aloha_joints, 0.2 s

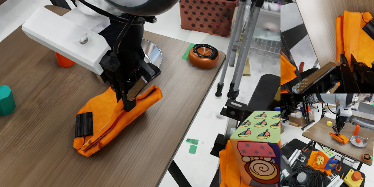R joints -12 20 12 -133 -9 146 109, 495 -1 89, -10 -2 -99, 97 -21 -10, 9. Camera 247 392 536, 36 -64 -68, -87 -49 0
[-0.216, 0.346, 0.205, -2.315, -0.159, 2.542, 1.900, 0.10]

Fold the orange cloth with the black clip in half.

[-0.236, 0.459, 0.229, -2.046, -0.095, 2.278, 1.794, 0.00]
